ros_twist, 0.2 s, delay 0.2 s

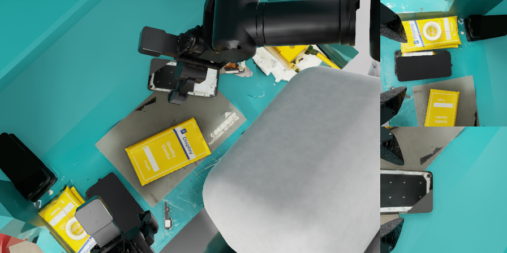R 411 -49 4, 20 28 -94, 76 -65 -4, 90. L 179 219 121, 35 0 -94, 0 -100 0, 77. Camera 136 86 1154, 13 -9 -99, -56 -83 0

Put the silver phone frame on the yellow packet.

right_twist: {linear: {x: 0.000, y: 0.000, z: 0.000}, angular: {x: 0.00, y: 0.00, z: 0.00}}
right_gripper: {position: 0.061}
left_twist: {linear: {x: -0.001, y: 0.002, z: 0.000}, angular: {x: 0.00, y: 0.00, z: 0.00}}
left_gripper: {position: 0.077}
